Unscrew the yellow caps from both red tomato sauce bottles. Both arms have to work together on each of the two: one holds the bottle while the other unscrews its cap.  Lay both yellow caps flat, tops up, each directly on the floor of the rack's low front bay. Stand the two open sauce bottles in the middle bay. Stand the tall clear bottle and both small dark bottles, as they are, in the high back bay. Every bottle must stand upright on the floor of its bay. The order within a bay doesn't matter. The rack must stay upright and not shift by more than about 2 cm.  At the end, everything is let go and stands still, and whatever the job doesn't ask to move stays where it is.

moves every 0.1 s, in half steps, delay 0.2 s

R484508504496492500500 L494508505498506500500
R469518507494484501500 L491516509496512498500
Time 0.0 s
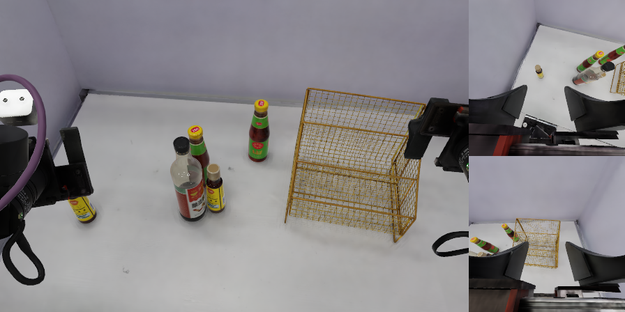C550 R579605352510514599600500490084 L426621341483544588598500519083

R447530514490474499489 L486526516492522499495
R432540520486466500489 L490524523494532499495
R422552523482462498484 L497520530496542498491
R418558525481460496491 L504520534498550498494
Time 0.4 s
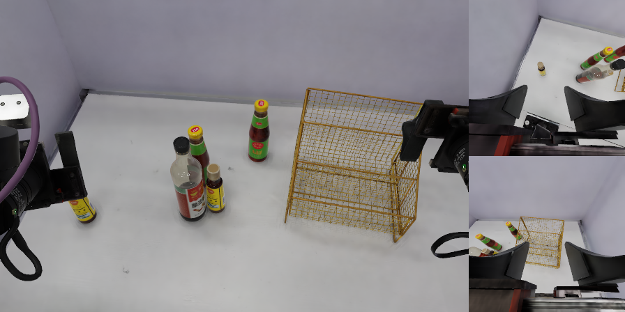C550 R575606352503515599600500497078 L421625341483549585598500520081

R416556521481458494488 L508522537498554500490
R416554519483458494494 L508524539498554500494
R418548519485456494500 L508524539498556502490
R415546517485456494500 L502522540500554502494
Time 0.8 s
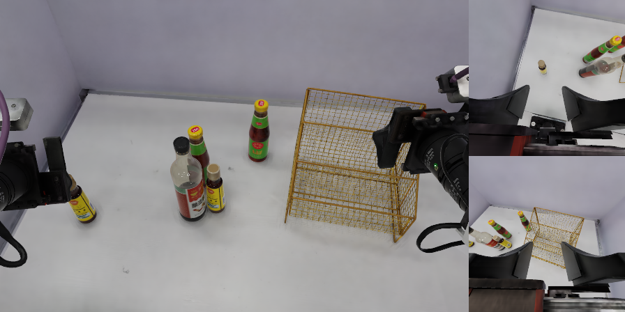C550 R563614356484524596599500516063 L417631343494556583600499508071

R417544517487456493500 L500522538500552502493
R415538517489456491500 L498522536502552504500
R415530515491456491500 L496522533502552504500
R415522517493456493500 L493520531502550504500
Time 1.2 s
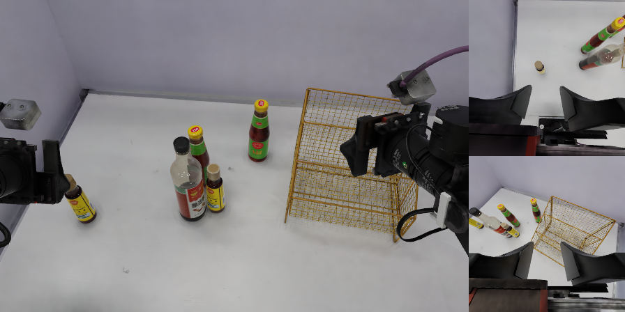C550 R552624359466536587593501536061 L415637348510562578599498489062

R415516517495454492500 L493518529503548506500
R415512517497454492500 L495514527503548506500
R415514515497454490500 L493508527503548506500
R415516515497454490500 L489506527503546506500
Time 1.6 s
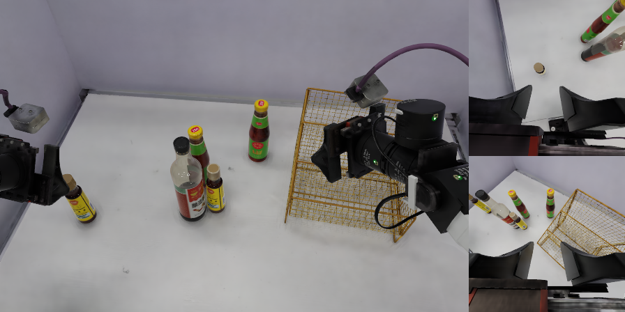C550 R540632362451544575584502554061 L411646352524567570596496471061

R417518515497454490500 L489508525503544506500
R417522515497454490500 L488510523503544506500
R417522513497454490500 L488512521502544504500
R417524511497454488500 L488512523502544504500
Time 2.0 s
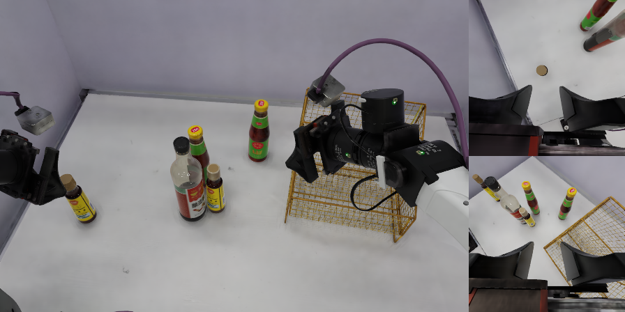C550 R528638365438550561571501571061 L408652356534571561589497455061

R419524511497454488500 L496500515504534502500
R419524511499454488500 L505488508506524499500
R420528509499452488500 L510476501510514497500
R420530507496452486500 L510472503510508497500
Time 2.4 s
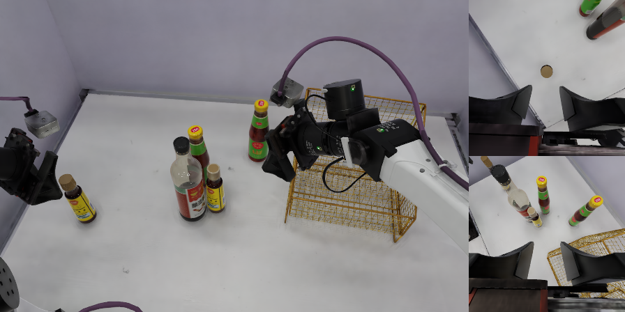C550 R515644368431556545555501584061 L404657359541575552581497441061

R426530504496454486500 L510474503510506495500
R436526501497460488500 L510474503510506495500
R449522496497464490500 L508476503508504495500
R467512492497474494500 L506482503506502497500
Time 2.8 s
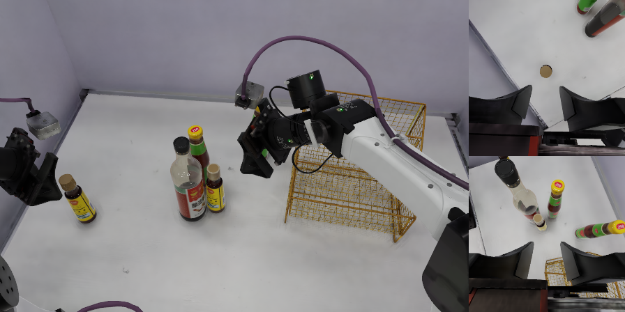C550 R503649372427562529537499593061 L405656359543575551578498438061

R473506491498478496500 L504490502
R475504491498480496500 L504496500
R471502495500480498500
R471506493498482498500
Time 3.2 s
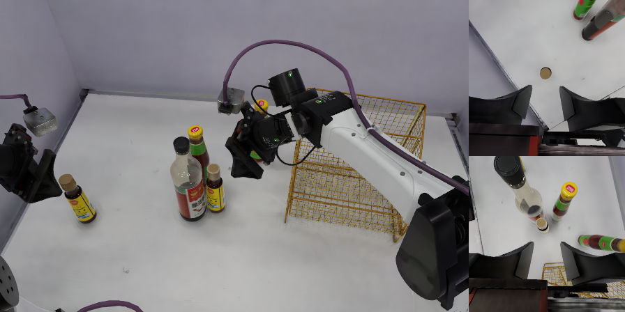C550 R499653373427566520526499596061 L406654359545572553577498437061

R475508491498482498500
R477506492498484498500
R477502494498484498500
R477502492498486498500
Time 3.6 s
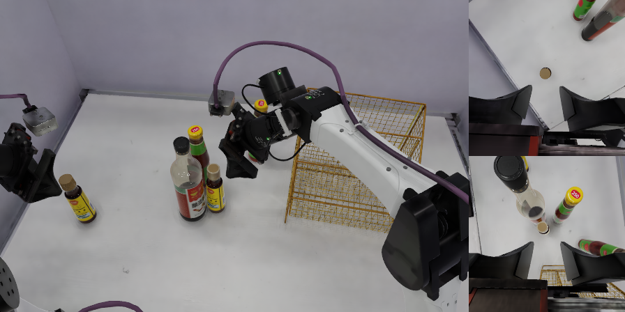C550 R495655373428567516520499598061 L406653359545572553577499437061

R483500492498488500500
R489500487496490500500
R491496489496492502500
R491494491498494502500
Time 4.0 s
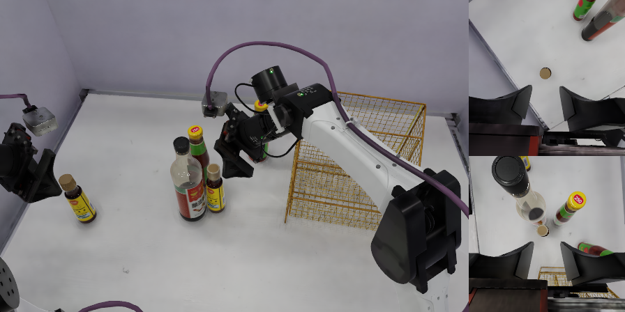C550 R493656374428568513516498599061 L406653359545572553577499437061

R491494493498494504500
R491494493498494502500
R491494493498494502500 L498502498
R493496495
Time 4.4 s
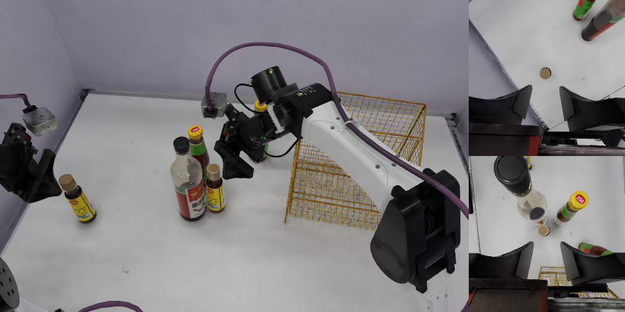C550 R493656373428568512515499599061 L406653359545572553577499437061

R495500494
hold
hold
hold
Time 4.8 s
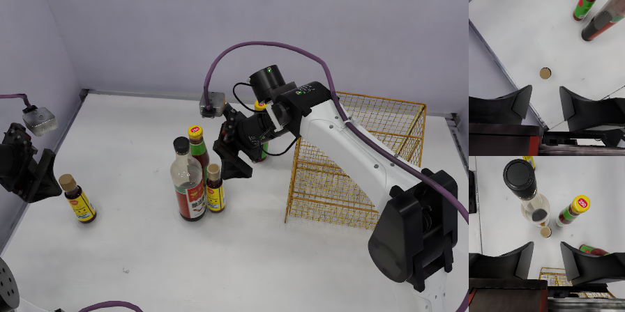C550 R492655373427568510513500599061 L406653359545572553578499437061

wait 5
R488510501 L505518510
R478520500 L512528519
R476522501 L512532521
R474526503 L513528525
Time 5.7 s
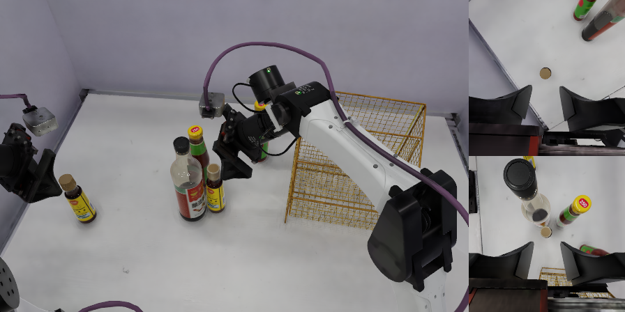C550 R492655372427568509512500599061 L406654359544572553578498437061

R481526506 L509524525
R485528510500506500500 L507524525
R489530509498508498500 L507524523
R491532507498508498500 L506522521
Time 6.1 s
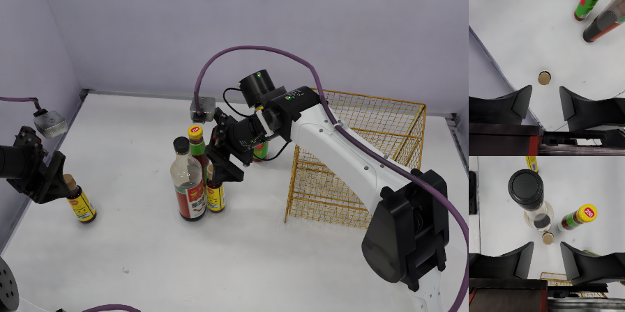C550 R487657372426567508510499599061 L408658361544572553578498437061

R492532505498508496500 L506524519
R492534505498506496500 L506526517
R493532507498506496500 L506526517
R497530506497506494500 L504522514
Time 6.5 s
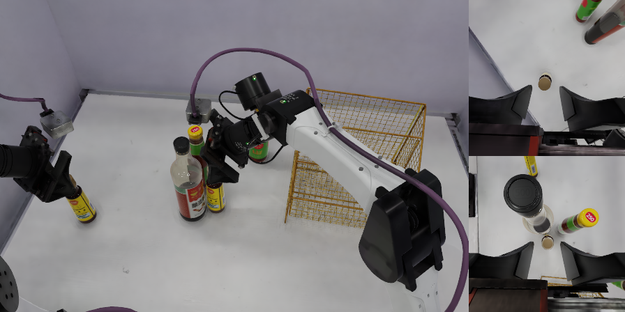C550 R485658372425566509510498599061 L409660364544572554578499437061

R501526506497508494500 L501516512
R505518506498508496500 L499512508
R505512506500508496500 L501512508
R505510506500506498500 L501512506
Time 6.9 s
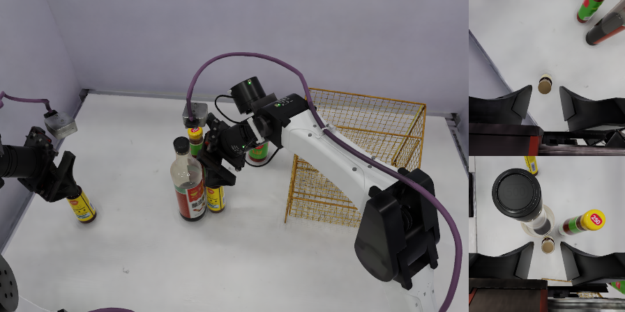C550 R484661372426567508510499599061 L410661365544572554578499438061

R505510506500506498500 L501512506
R504510504500506498500 L500512504
R506510501 L500508502
R504502502
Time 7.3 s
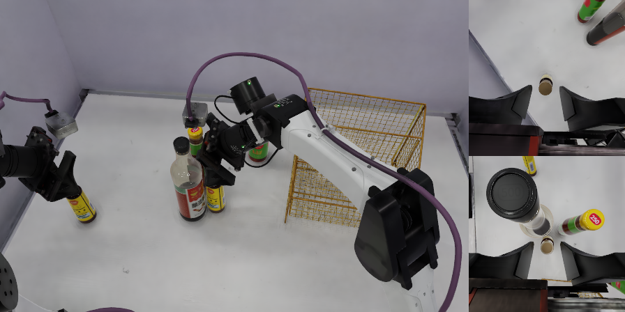C550 R484662373426567509512499599061 L410662365544572554578499438061

R502494502
R500488502
R500488500
R500488498
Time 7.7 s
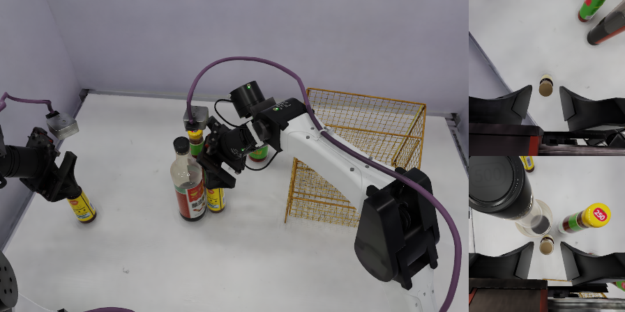C550 R484664373427568510513500599061 L410663365544572553578499438061

R500490498
R500490498
R502490500
R500490498
R500490500
R500492500
R500496500
hold
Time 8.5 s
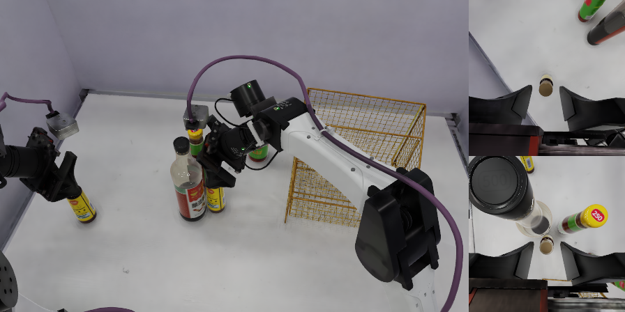C550 R484663373427568510513499599061 L410663365544572553578499438061

hold
R502492498
R502486496
R502486498
R502488498
R500488500
R500488500
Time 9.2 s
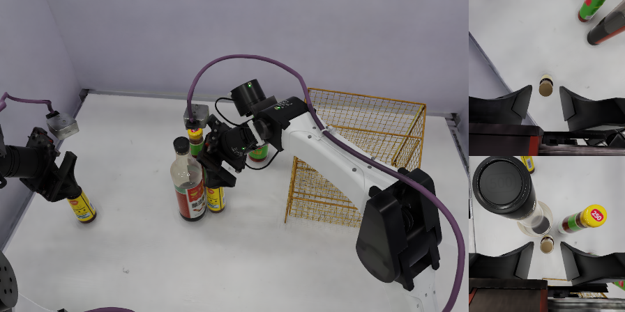C550 R484662373427568510513499599061 L410663365544572553578499438061

R500488500
R500488502
R500488502
R500490502
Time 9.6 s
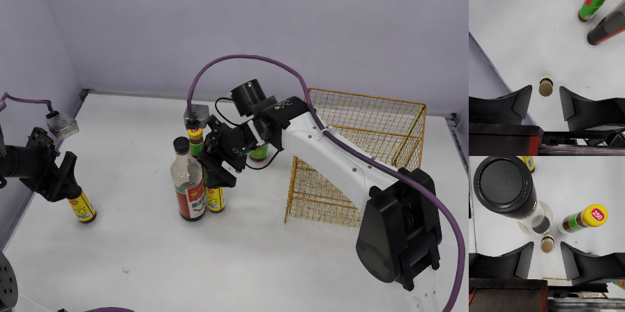C550 R485662372427568510513500599061 L410663365544572553578499438061

hold
hold
hold
hold
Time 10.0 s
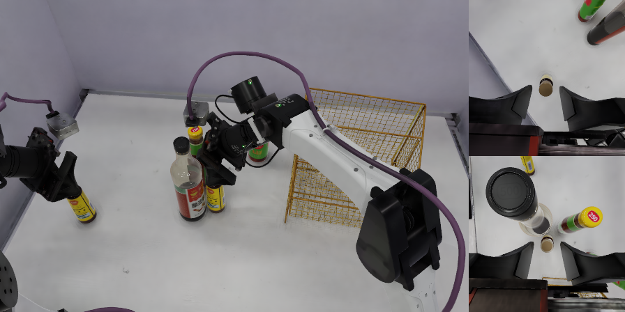C550 R484661373427568511513499599061 L410663365544572553578499438061

hold
R498502498498498500460 L500500500500502500460
R498502498500498500460 L500500500500500500460
R498502498500500500460 L500500500500500500460
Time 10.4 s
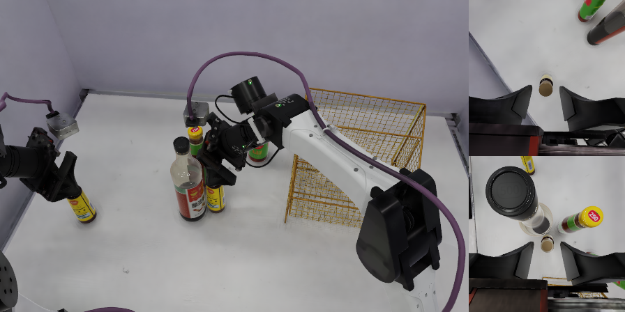C550 R484661372427568510513499599055 L410663365544572553578499438055

R498504500500500500471 L500500500500500500472
R498502502500500500471 L500500500500500500472
R498502502500500500471 L500500500500500500472
R498494502 L500490500
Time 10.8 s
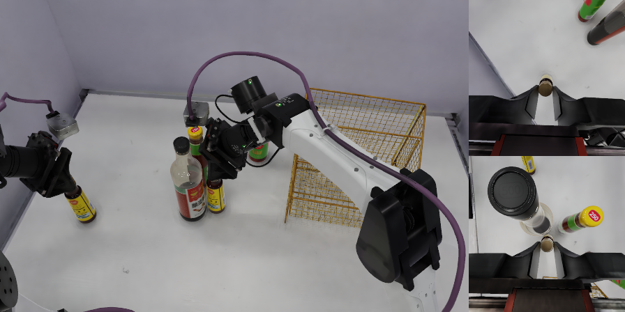C550 R485661372427568510513500599029 L410663365544572553578499438029

R498484502 L500480500
R498474502 L502468500
R496466504 L502454500
R503464506 L512444501
R508470503498504500490 L522436502506502501490
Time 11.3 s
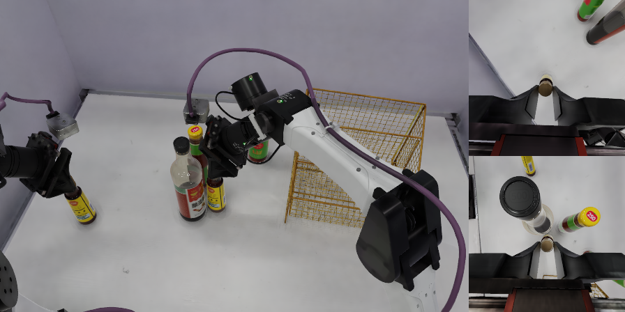C550 R485657372427568510513500599029 L410663364544573552578497438029

R516472500496508498490 L540438498508502501490
R522472498496512498490 L551438490508500501490
R534454498498518500490 L565436487512496501490
R544434501500524504490 L572440482512494501490
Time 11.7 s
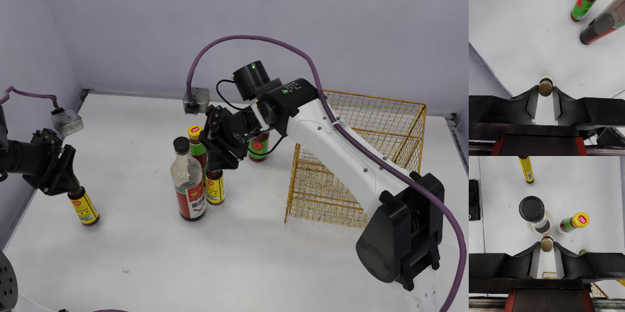C550 R485651371427567511514499599029 L414660363546575548576495436029

R556414500505530506490 L580454477510494499490
R564406497507534507490 L578468479508492499490
R568418495505536506490 L575474486508490499490
R566432497502536504490 L573474490510490499490
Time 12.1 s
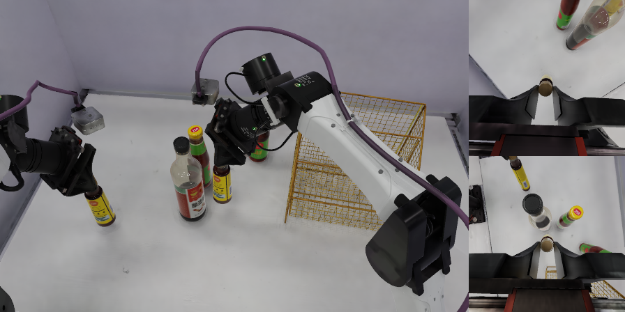C550 R490644370428567516522500598029 L427654359547574548575496434029

R564442501500538504490 L574472494512488499490
R565448503500538502490 L574472496514488498490
R568448501498540502490 L574472498514486498490
R570446500500540502490 L573470502516486498490
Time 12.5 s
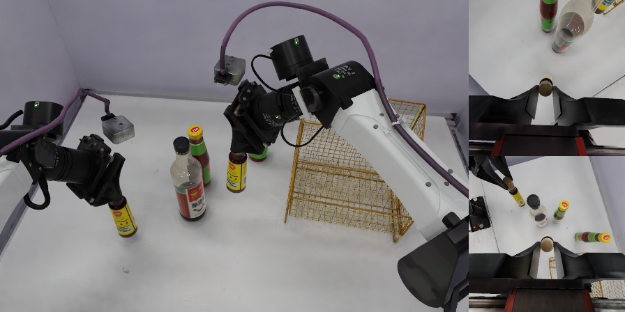C550 R499632368429564528536499593029 L441654353547576545573495432029

R572446500500540502490 L573470504516484498490
R574448500500540502490 L575470506516484496490
R576452500500540502490 L577468508517484494490
R577452502502540502490 L578468512517484494490
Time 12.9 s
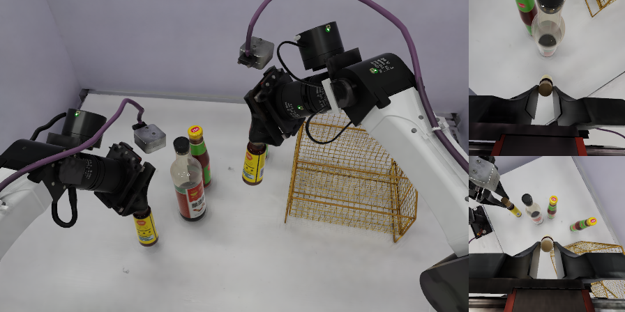C550 R509623366433563540550499587029 L454655348546577544572496431029

R581454505502542502490 L580468515517482492490
R583454509504542504490 L583468519517482492490
R588460513504544504490 L587468525517482490490
R590464516506544503490 L592462528519482488490
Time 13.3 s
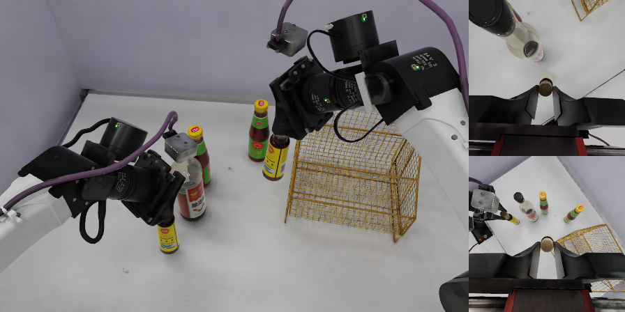C550 R519616365440563549563499577029 L467655344544578544572498431029

R593470518506542503490 L596450534521484486490
R593480518506542501490 L601440537524484483490
R593488520504542502490 L605436537524484481490
R591492522504542502490 L606440535522484481490
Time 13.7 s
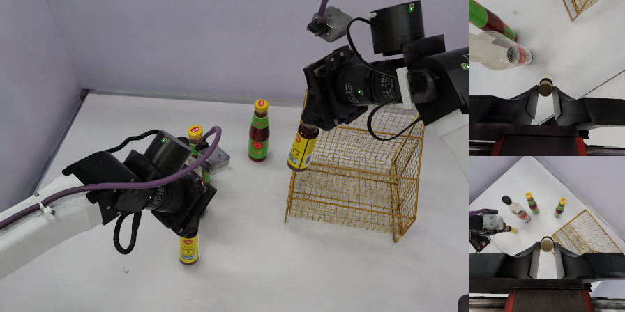C550 R532610365449561561576499565029 L479659341541581542572499431029

R591492524504542502490 L606444533520484480490
R593490524504540502490 L608446532520484480490
R593488524506540501490 L608446530520486480490
R593488524506540501490 L610446530520486480490
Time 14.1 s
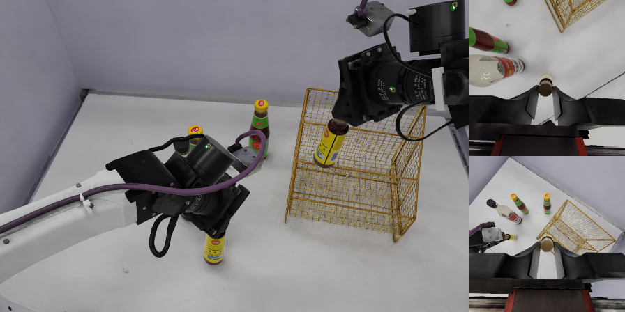C550 R545608365460560569586499551029 L493659340540580544573501431029

R593488522506540499490 L612448530520486478490
R593488522506540499490 L610452528518486478490
R569492521506530499490 L582452529518486478490
R564490519508528499490 L576456530518488478490
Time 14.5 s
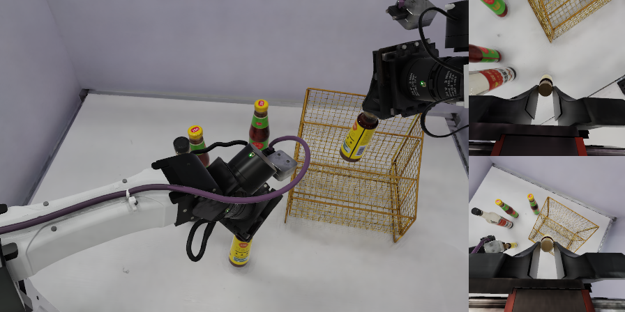C550 R558606367472559575593499535029 L506660339540580545573502432029

R558486518508526499490 L568458531518488480490
R560486518508526501490 L574458530518488480490
R550488517508524501490 L566456529518490478490
R544488517508522499490 L553460528516490478490
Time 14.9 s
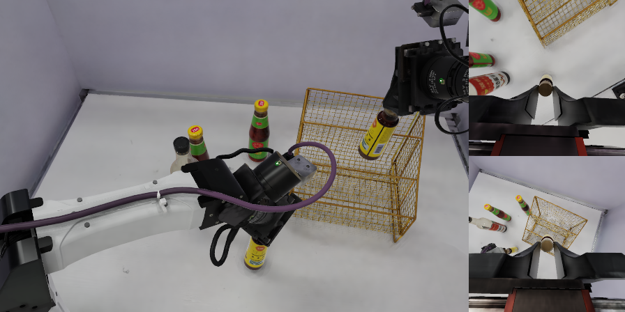C550 R566606367480559578597499525029 L514662339539580546574503433029

R538486518508520499490 L539468528514490480490
R540486518508518499490 L535476528514490482490
R542486518510518499490 L535480526512492483490
R540484518510518499490 L533486523512492485490
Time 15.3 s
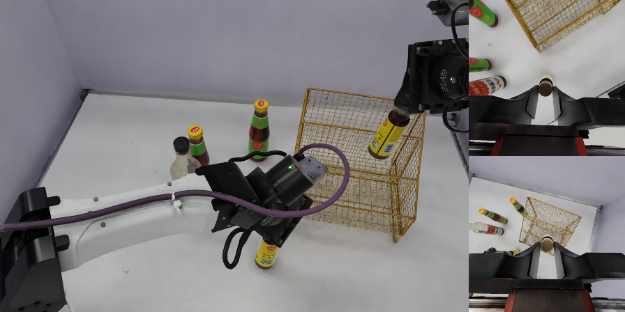C550 R571606367485559579598499519029 L519663339540578548574502433029

R536484518510518499490 L528492521511492487490
R534484518510516499490 L526498519511492489490
R532484519510516497490 L522500518509492489490
R528484519510514497490 L518500518507494491490
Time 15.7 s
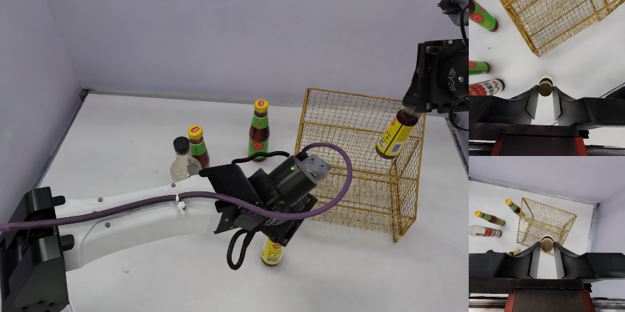C550 R574606368488559580599500515029 L521663340543576549575501434029

R524484517510512497490 L514500517505494493490
R520482518510512499490 L510500515506494495490
R520482518510510499490 L509500513506494495490
R520482518510510499490 L509500513506494495490
